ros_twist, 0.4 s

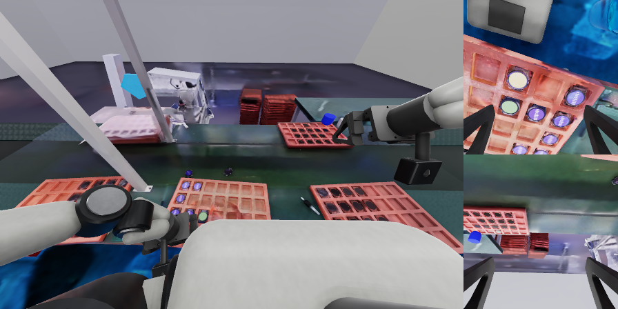R 321 -243 403, 57 1 -82, -4 100 -2, 89. L 161 219 141, 0 0 -100, -26 97 0, 89. Base. Camera 65 60 598, 70 0 -71, 0 -100 1

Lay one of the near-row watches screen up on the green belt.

right_twist: {linear: {x: 0.000, y: 0.000, z: 0.000}, angular: {x: 0.00, y: 0.00, z: 0.00}}
right_gripper: {position: 0.090}
left_twist: {linear: {x: 0.000, y: 0.000, z: 0.000}, angular: {x: 0.00, y: 0.00, z: 0.00}}
left_gripper: {position: 0.089}
cmd_vel: {linear: {x: 0.049, y: -0.006}, angular: {z: 0.000}}
